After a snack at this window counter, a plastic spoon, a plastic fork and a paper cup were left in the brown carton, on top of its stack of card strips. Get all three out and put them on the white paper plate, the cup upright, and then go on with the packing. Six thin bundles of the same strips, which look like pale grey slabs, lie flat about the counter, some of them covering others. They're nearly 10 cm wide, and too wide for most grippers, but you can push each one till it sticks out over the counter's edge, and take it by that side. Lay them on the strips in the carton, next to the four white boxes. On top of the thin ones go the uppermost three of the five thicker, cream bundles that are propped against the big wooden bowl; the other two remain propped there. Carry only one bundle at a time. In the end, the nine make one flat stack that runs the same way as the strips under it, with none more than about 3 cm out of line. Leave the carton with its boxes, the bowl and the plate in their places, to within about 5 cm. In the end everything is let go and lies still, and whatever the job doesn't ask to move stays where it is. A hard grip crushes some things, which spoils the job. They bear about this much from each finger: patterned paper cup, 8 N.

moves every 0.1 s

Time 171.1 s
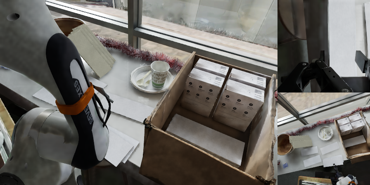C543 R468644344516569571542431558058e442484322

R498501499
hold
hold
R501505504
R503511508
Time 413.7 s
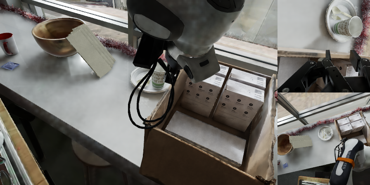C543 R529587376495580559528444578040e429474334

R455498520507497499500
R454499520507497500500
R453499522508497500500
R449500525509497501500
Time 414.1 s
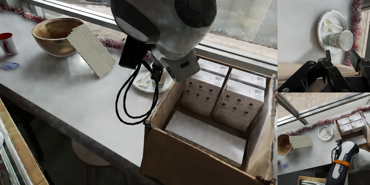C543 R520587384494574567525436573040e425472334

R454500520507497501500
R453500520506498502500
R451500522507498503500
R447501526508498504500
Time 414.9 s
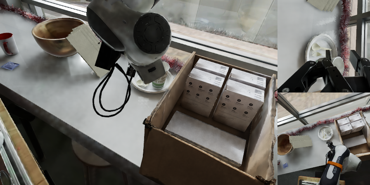C543 R501591399489562578527427562040e420470336

R453501521506499506500
R452501521506499506500
R451501522507499507500
R447502525508499507500
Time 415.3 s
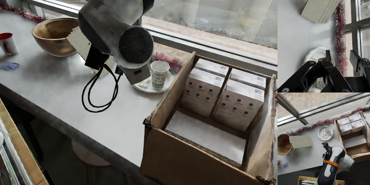C543 R491593407485555582532424557040e420470337

R453501519506498506500
R453502520506498506500
R452502522507499507500
R449503525508499508500
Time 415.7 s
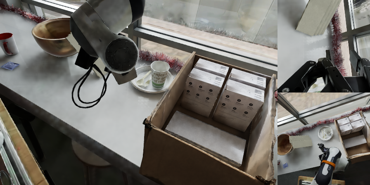C543 R481594414483548586536422551040e420470338

R455504520506498507500
R455506520506499507500
R455507522507499507500
R451509525508500507500
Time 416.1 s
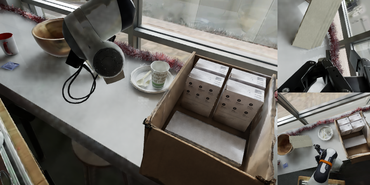C543 R471596422481541589541421545040e420471340

R457508520507499507500
R456509520507502507500
R457510521508504507500
R453512523509506507500
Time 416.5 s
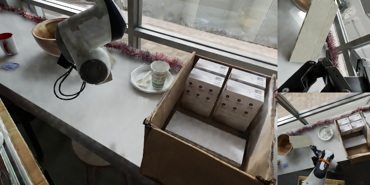C543 R462599429483533593546420537040e423472343

R458510518507505506500
R458513517507509506500
R459514518508515505500
R465511513507512504500
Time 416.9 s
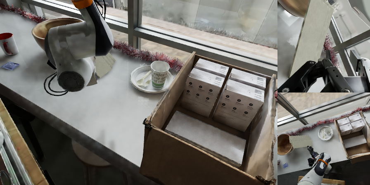C543 R453603436494524597554419524040e426475346

R465514510506515504500
R471514508506518504500
R471515508506522503500
R468518508506523503500
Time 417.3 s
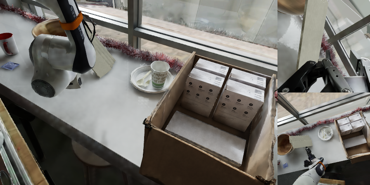C543 R448608440515518597559419506040e431479351

R468519508506524503500
R469519508506524504500
R476514505505516503500
R477513504504515503500e541540504
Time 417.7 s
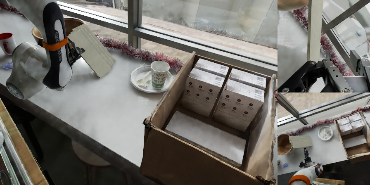C543 R442613443537514592560421488040e438488358

R482511504505515502500e553551489
R484509504505516502500
R489507502504512503500
R491507503504511503500e547557476
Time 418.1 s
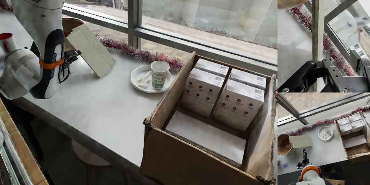C543 R438617444548512587558421479040e451501356

R493505504504510503500e539554478
R492502506504510503500
R489500507505509503500
R488499507505509502500e525555487
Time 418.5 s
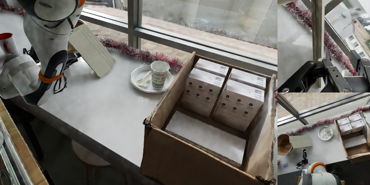C543 R437620445556511582556422472040e460515353

R488499507505509502500e523557486
R491497505504507502500
R494494504504504502500
R495490504504501501500
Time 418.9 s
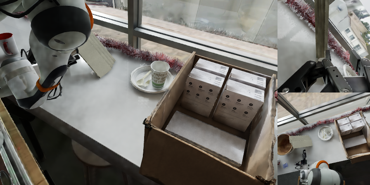C543 R435623445562512577555423468040e464527352

R496486504505500501500
R496483504505499500500
R495483504505498500500
R495486502504498500500
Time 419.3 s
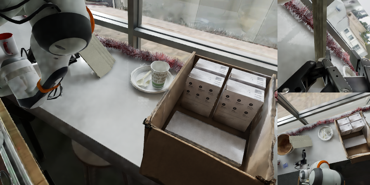C543 R435621447562510578555424466040e465528351

R496491499
R497495498
R498497497
R499498498
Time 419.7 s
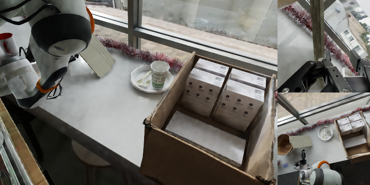C543 R434619447562509578555425465040e465528350

hold
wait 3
R500504509
R499509517
R498514525e505534501
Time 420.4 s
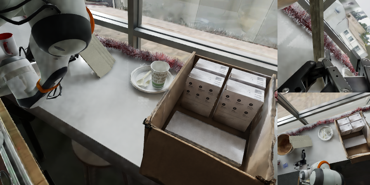C543 R434619447562508578555424465040e465529350

R497519530e507544499
R496521526
R498522523498501503500
R501520521498501503500e508547483
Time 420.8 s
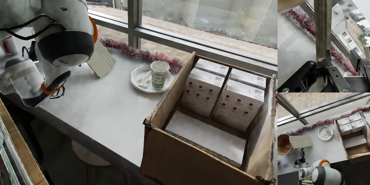C543 R434621453562507578554424464040e466536350

R501516517e508545477
R504514515
R505515513498501503500
R504513514498500503500e504537478
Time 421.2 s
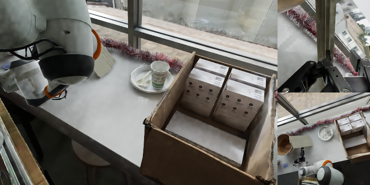C543 R436622456562507578554424464040e468542345

R502511516e503535481
R503511515
R504512514
R501512512
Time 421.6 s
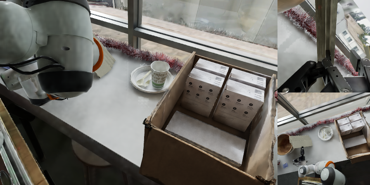C543 R437622458562508578554424464040e468547341

R499511511e500523494
R497511509e499521495
R497511508
R498511507
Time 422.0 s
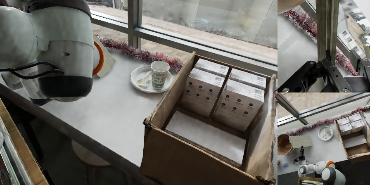C543 R437622459562508578554424465040e468549340

R498511507
R498509506
R499506504
R499503502
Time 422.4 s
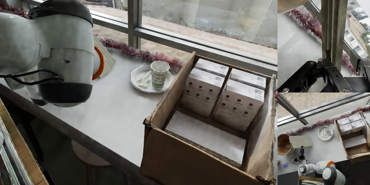C543 R437625461562509578555424465040e468552339

hold
hold
hold
hold
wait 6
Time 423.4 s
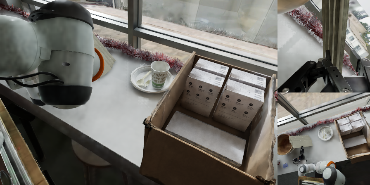C543 R437625461562510578556425465040e468553339

R500499499500500499460
R500499499500500499460
R500499499501500499463
R500499499501500500472
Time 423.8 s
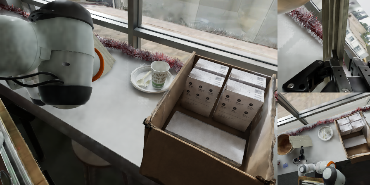C543 R437625461562509578555424465014e468553339

R500500499500500500481
R500500498500500500490
R500500498500500500491
R500500498500500500491
R500500498500500500491
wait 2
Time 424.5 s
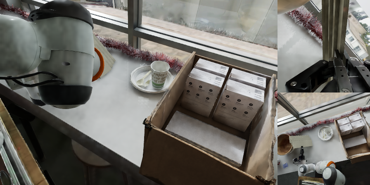C543 R437625461561509578555424466008e468553339

hold
hold
hold
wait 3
R502494499
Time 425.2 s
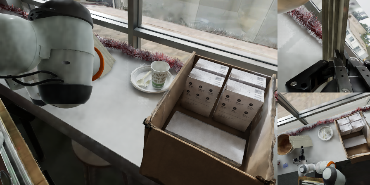C543 R437625461561509578555424466008e468552339

R504489498
R506484497
R508479496e502495480
R502460489e503488466
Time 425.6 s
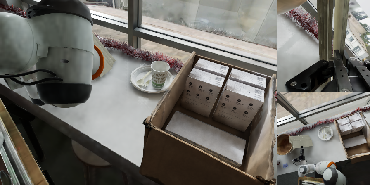C543 R438622460562509578556425465008e469550336

R495443482
R494442479497491499491
R497446479496482497491e493446425
R506459480495476495491e486434422
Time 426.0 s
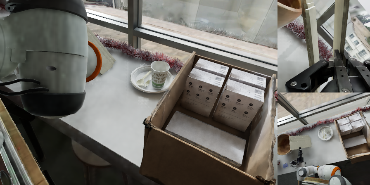C543 R435608456554511584561426470008e468542323

R514467480495474494491
R515471483495473493491
R513472487496472493491
R510472491497471493491
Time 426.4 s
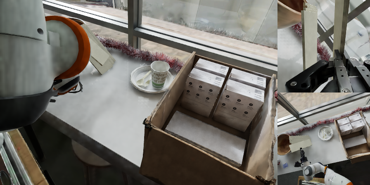C543 R438602449530514594564423491008e462525304

R511473493497471494491
R514475494497471494491
R518475495497472494491
R521474495498473495491
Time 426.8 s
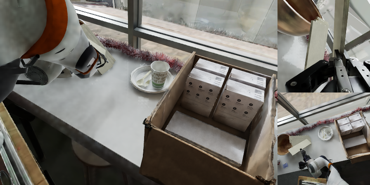C543 R437597445498519598560421516008e456515297

R522474497499476496491
R524475501501485496491
R525475504504491498491
R523474505505492499491
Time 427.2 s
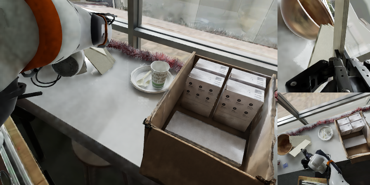C543 R439596442478525594552422533008e455518292

R523470502505487499491e485473495
R526464495503482497491e469425514
R527461486499477495491e458399528
R531468474494478492491
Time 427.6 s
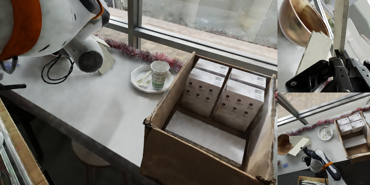C543 R444587442463519591548420537008e451510291

R537476467489482489491
R542477466488486488491
R534478477493490490491
R536477478495494490491
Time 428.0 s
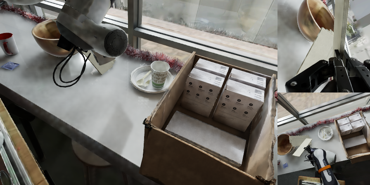C543 R452585433453533582536423552008e439490298

R539475478496497490491
R545471475497498489491e466470509
R541471479499499490491e472476506
R543471478499500490491
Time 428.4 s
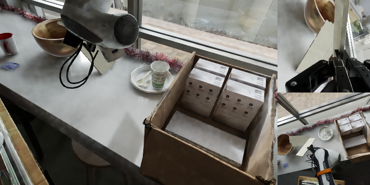C543 R460582426455542579531424558008e431482301

R544471477498501489491
R548469475498501488491
R542470480499501489491
R544470479499501489491
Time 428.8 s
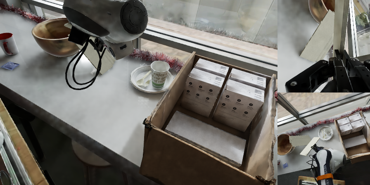C543 R469579419460549577527426561008e424477302

R546470477498502489491
R550468474497502488491
R544469479499502489491
R545470478498502489491
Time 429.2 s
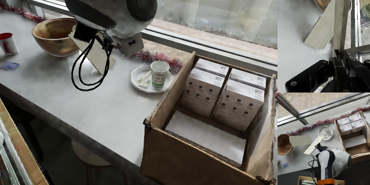C543 R478576412466556575525428565008e419474303

R547471477497502489491e484489511
R552470473496503489491e485489513
R546471478497502490491
R547472477496502490491
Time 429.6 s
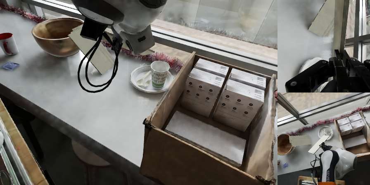C543 R488574405473563573524431568008e416472307

R549473476495503489491
R554473473494503489491
R547473478496502490491
R549474477495503490491
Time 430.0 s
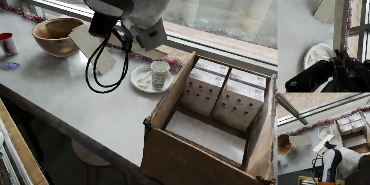C543 R498573398480570569524436573008e414470311

R551476474494504490491
R556477470493505490491
R549477476495504490491
R550478477494504490491
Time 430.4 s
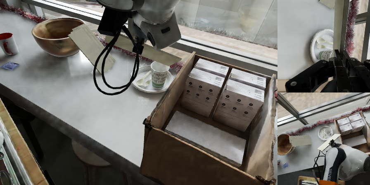C543 R507573391488576563526441576008e414469315

R552479477493505490491
R558481474491506490491
R552481479493505491491
R553482479493505491491
